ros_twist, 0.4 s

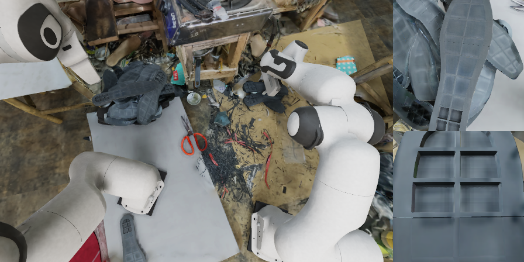R 685 -131 78, -19 21 -96, 93 36 -10, 72. L 294 523 445, 0 0 -100, -62 -79 0, 77. Camera 41 66 922, 30 10 -95, 30 -95 0

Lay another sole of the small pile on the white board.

right_twist: {linear: {x: -0.071, y: 0.020, z: 0.083}, angular: {x: 0.00, y: 0.01, z: 0.00}}
right_gripper: {position: 0.064}
left_twist: {linear: {x: 0.000, y: 0.000, z: 0.000}, angular: {x: 0.00, y: 0.00, z: 0.00}}
left_gripper: {position: 0.078}
